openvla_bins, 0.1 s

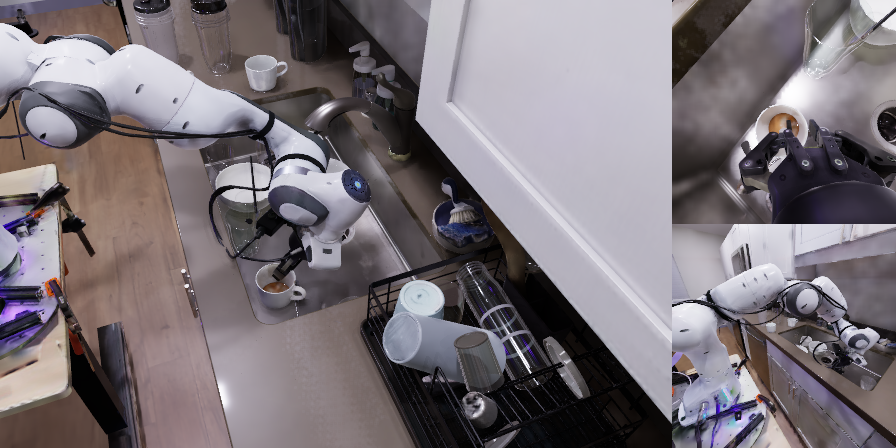R -119 105 1199, -46 50 73, 48 -55 68, 37. Camera 805, 0 -70 -72

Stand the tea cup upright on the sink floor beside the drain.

128 128 128 128 128 128 1
